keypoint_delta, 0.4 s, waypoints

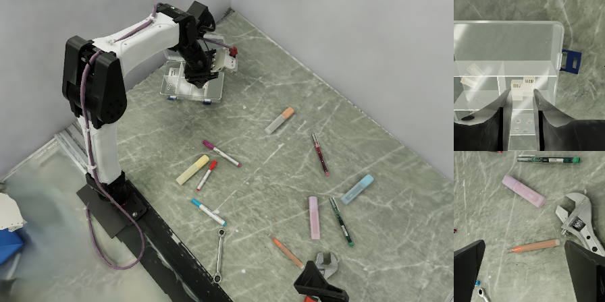R 211 606 -108, 50 48 72, 51 50 -70, 89. L -81 684 455, 34 94 -4, -9 -1 -100, 22. Camera 748, 0 95 31, 100 0 0

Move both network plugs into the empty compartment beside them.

R500500500 L491490496502501514500500490
